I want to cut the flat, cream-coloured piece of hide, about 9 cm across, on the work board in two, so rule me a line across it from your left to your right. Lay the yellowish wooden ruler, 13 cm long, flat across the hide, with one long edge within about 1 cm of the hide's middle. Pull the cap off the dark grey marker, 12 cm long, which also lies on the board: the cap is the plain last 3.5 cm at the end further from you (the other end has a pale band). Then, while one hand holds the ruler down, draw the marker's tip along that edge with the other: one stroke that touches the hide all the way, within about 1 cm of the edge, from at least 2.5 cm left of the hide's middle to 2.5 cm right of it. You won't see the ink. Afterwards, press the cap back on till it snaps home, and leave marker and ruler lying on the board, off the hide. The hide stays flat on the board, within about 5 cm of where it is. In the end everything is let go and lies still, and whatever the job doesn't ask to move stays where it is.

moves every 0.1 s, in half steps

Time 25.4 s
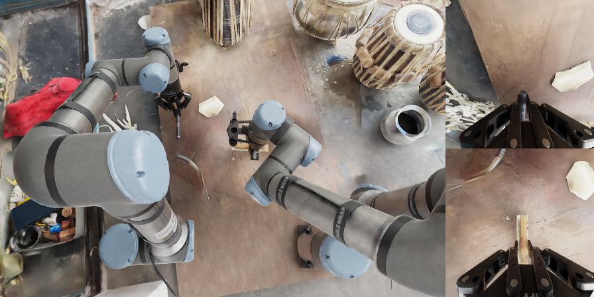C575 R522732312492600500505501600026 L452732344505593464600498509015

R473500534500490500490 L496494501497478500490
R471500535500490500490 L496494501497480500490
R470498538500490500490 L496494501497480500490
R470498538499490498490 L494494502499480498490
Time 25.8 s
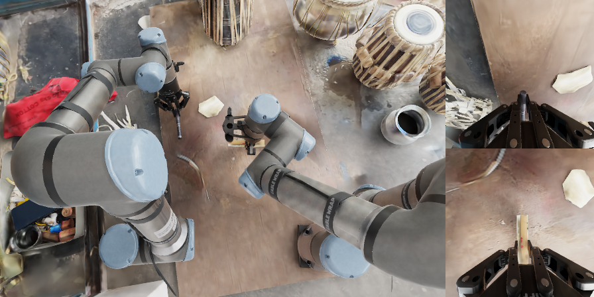C575 R518732316492600500501501600026 L452732343508593463598498518015

R469498539499490498490 L495494503499480498490
R474500533499492498490 L495494503499482498490
R474500533500492500490 L496494501499482498490
R474500533498492501490 L496496501499482498490
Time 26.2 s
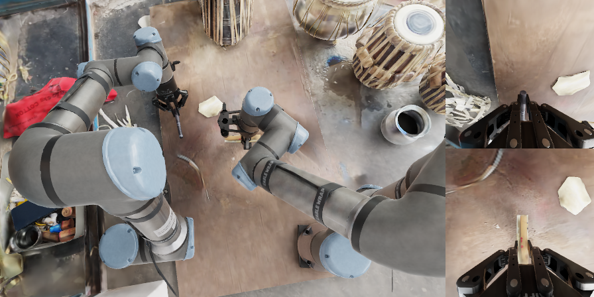C575 R515732320492600499497501600026 L451732344511592463597498525015

R471500535498492501490 L496496501499482498490
R469498536498490501490 L496496501499482498490
R468498537500490500490 L496494501499482498490
R468498537499490498490 L496494501499482498490
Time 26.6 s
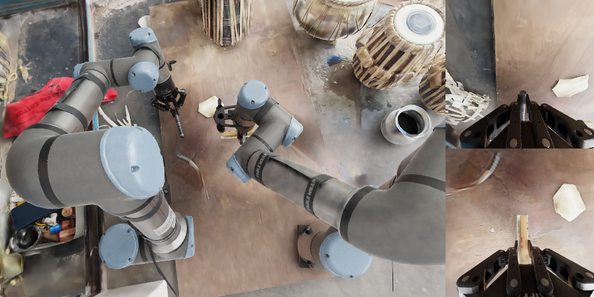C575 R511732325492600498493501600026 L451731344515592464595497532015

R471500535499490498490 L496494501499482498490
R471500535499490498490 L496494501499482498490
R472500537500490500490 L496496501499482498490
R472500537500490500490 L496496501499482498490
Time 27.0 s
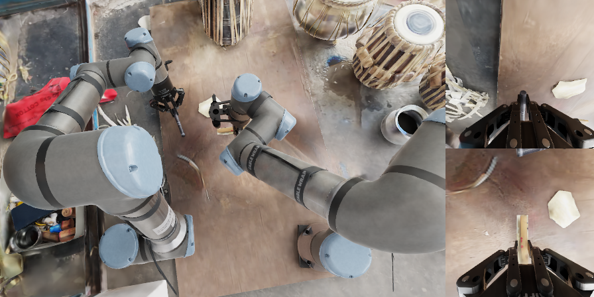C575 R508732329492600498489502599026 L450731344518592464592497539015

R470500538500490500490 L496496501497480500490
R470498538498490501490 L496494501498480501490
R469498539497490500490 L496494501498480501490
R471498535497490500490 L496494501500482500490
